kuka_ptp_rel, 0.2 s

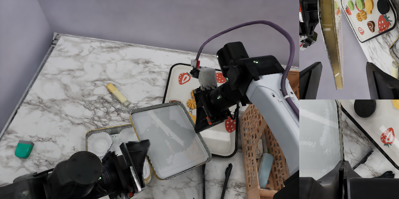R joints 21 124 118 -75 -28 -11, 364 -82 151, -3 50 -87, 57 -70 -43, 2. L joints -54 57 38 -9 -1 97, 238 54 211, 55 -69 -47, -18 45 -88, 60. Camera 49 -7 752, 53 10 -84, 19 -98 0

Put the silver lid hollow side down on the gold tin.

R: PTP_REL {A1 0.01, A2 0.01, A3 0.18, A4 -0.14, A5 -0.19, A6 -0.01}
R: GRIP(0.0)
L: PTP_REL {A1 0.13, A2 1.57, A3 0.30, A4 1.11, A5 0.10, A6 0.03}
L: GRIP(59.7)
